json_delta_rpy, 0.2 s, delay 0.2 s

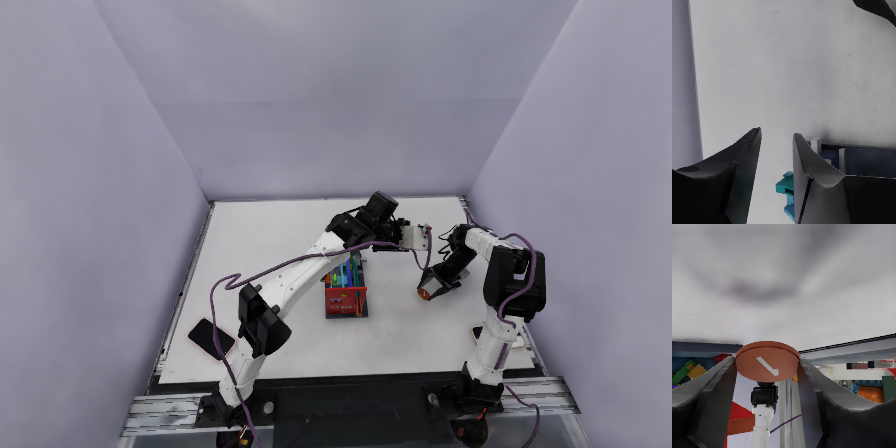R 296 -272 49, -27 41 -87, -87 -49 4, 45. L 372 -137 253, 29 -70 -65, -86 10 -49, 26. Camera -55 41 878, 62 -2 -79, -4 -100 0

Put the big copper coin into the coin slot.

{"right": {"position": {"x": 0.0, "y": 0.0, "z": 0.4}, "rotation": {"roll": 0.0, "pitch": 0.0, "yaw": 0.2}, "grip": 0.35}, "left": {"position": {"x": -23.7, "y": -16.6, "z": -32.0}, "rotation": {"roll": 2.2, "pitch": -9.2, "yaw": -3.5}, "grip": 0.27}}
